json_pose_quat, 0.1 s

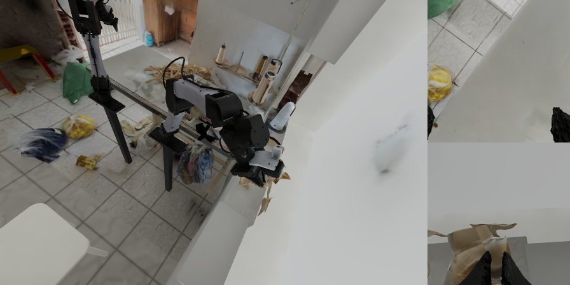R -156 -703 358, -4 -79 -62, -100 7 -2, 10. L 340 526 217, 34 24 -91, 59 -81 0, 90. Camera -456 -611 798, 60 16 -78, 50 -84 20
{"right": {"position": [-0.156, -0.703, 0.358], "rotation": [0.313, 0.611, -0.660, 0.306], "gripper": 0.010}, "left": {"position": [0.340, 0.526, 0.217], "rotation": [0.064, -0.929, -0.302, -0.202], "gripper": 0.090}}

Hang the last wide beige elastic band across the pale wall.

{"right": {"position": [-0.159, -0.673, 0.324], "rotation": [0.265, 0.633, -0.681, 0.255], "gripper": 0.000}, "left": {"gripper": 0.091}}
